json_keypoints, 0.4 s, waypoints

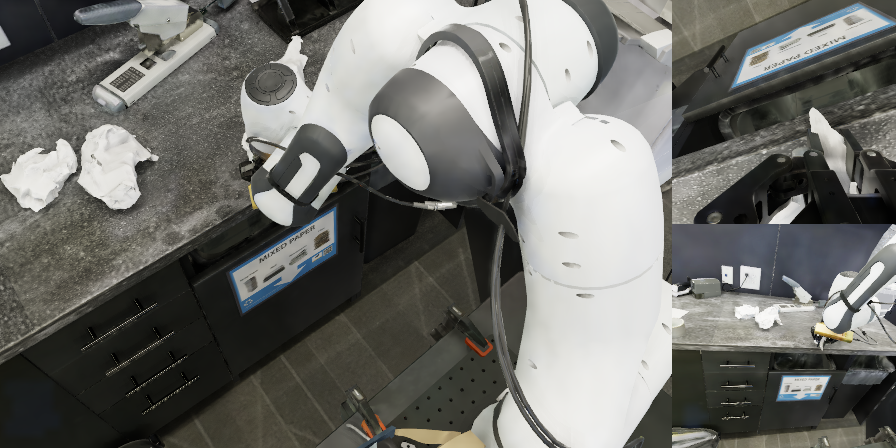R 590 10 27, 22 -10 -97, 41 91 0, 20. Camera 6 334 942, 42 -32 -85, -61 -79 0
{"arm": {"points": [563.8, 22.2, 143.4, 582.2, -8.5, 27.1, 598.5, 28.1, 26.9]}}

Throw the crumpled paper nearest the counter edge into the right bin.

{"arm": {"points": [563.2, 22.5, 194.7, 585.5, 1.1, 78.3, 593.6, 19.3, 78.3]}}
